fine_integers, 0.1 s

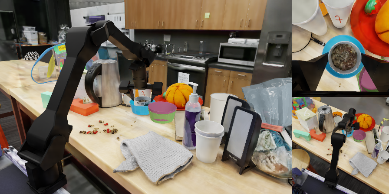R 501 77 59, 37 17 -91, 42 -91 0, 78. Camera -166 -405 357, 78 54 -33, 57 -82 0
50133,7722,5942,-29204,-6358,-6202,7842

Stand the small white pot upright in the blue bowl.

50066,7710,5748,-29211,-6359,-6183,8600
